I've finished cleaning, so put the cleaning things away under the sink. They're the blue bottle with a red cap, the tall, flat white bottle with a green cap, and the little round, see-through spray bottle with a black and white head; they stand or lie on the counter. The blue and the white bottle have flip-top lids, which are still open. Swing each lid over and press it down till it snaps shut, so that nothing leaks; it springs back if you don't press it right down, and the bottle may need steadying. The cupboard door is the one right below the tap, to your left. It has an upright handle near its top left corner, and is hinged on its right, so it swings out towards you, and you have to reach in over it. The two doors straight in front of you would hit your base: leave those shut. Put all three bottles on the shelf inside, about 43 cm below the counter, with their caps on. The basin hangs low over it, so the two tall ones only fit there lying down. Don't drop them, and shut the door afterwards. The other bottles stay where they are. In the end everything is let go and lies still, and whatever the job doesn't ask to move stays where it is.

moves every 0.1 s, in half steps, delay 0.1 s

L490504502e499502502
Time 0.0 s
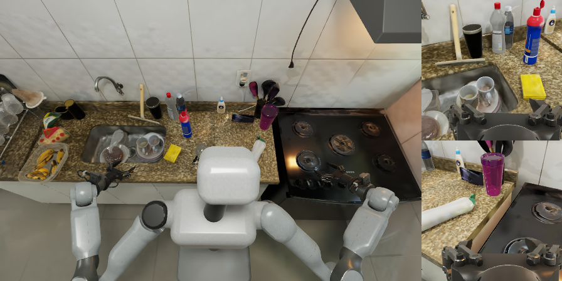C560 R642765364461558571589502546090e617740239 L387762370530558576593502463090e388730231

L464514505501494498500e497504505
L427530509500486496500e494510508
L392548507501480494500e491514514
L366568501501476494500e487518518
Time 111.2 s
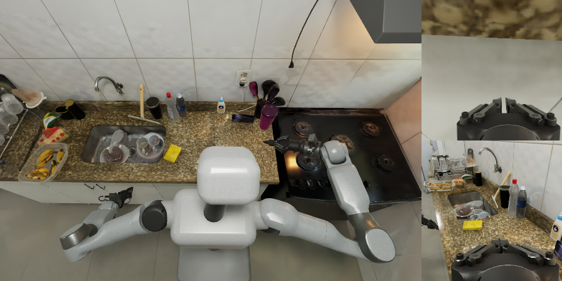C560 R561732384418542540544500590000e635705263 L360858366507570571600491499010e366730267

L481466430497480512500e527466422
L476462444497484512500e524466438
L483470467498492508500e515476460
L494488486e506488483
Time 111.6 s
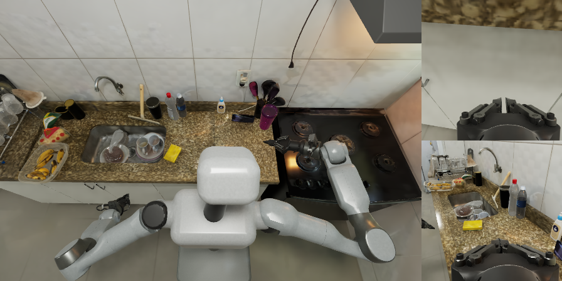C560 R561732384418542540544500590000e635705263 L357851354493572569599499512010e370725253

L498498495
L498502495
L498502495
L498502495
L498502495
L497500496
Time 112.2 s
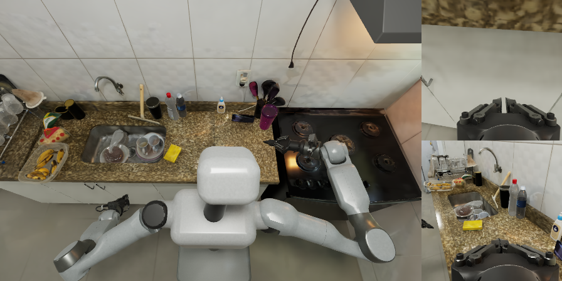C560 R561732384418542540544500590000e635705263 L356850353492572569599499512010e371724251

hold
hold
hold
hold
R500500500500500500540 L500500500500500500540
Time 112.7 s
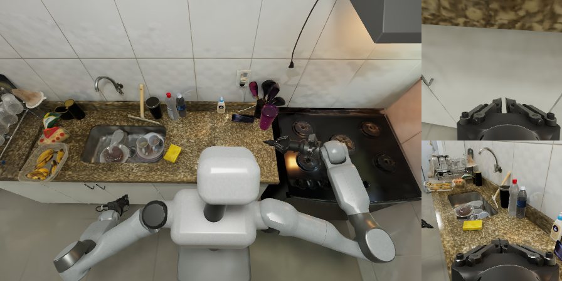C560 R561732384418542540544500590000e635705263 L356850353492572569599500512010e371724251

R500500500500500500540 L500500500500500500540
R500500500500500500540 L500500500500500500540
R500500500500500500540 L500500500500500500540
R500500500500500500540 L500500500500500500538
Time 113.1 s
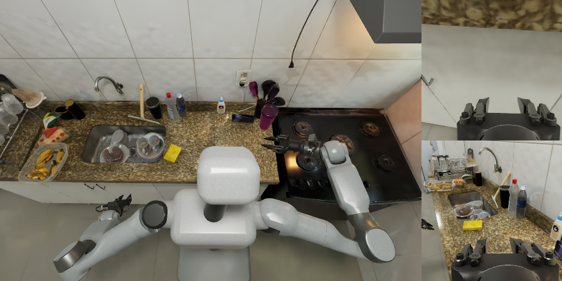C560 R561732384418542540544500590047e635705263 L356850353492572569599500512058e371724251

R500500500500500500536 L500500500500500500524
R500500500500500500520 L500500500500500500509
R500500500500500500508
hold
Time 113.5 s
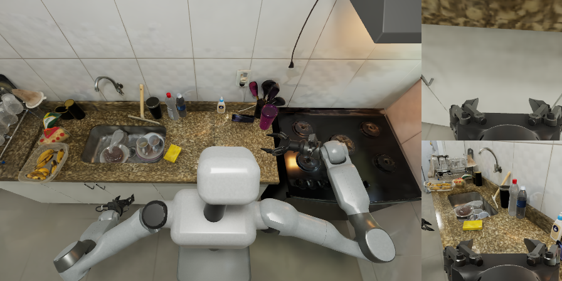C560 R561732384418542540544500590088e635705263 L356850353492572569599500512089e371724251

hold
hold
hold
hold
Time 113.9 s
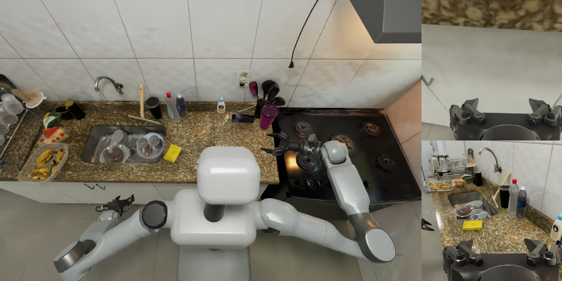C560 R561732384418542540544500590088e635705263 L356850353492572569599500512089e371724251

hold
hold
hold
hold
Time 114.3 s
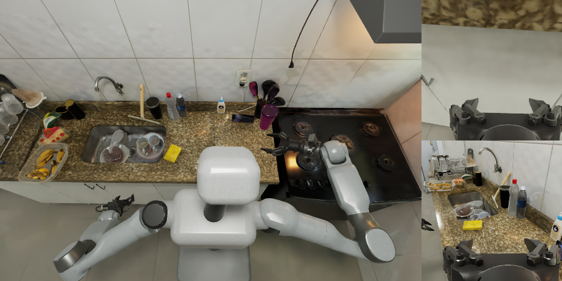C560 R561732384418542540544500590088e635705263 L356850353492572569599500512089e371724251

hold
hold
hold
hold
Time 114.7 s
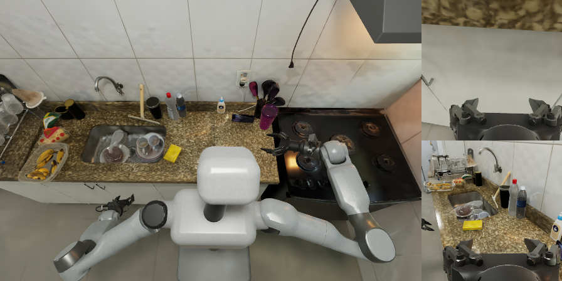C560 R561732384418542540544500590088e635705263 L356850353492572569599500512089e371724251

done
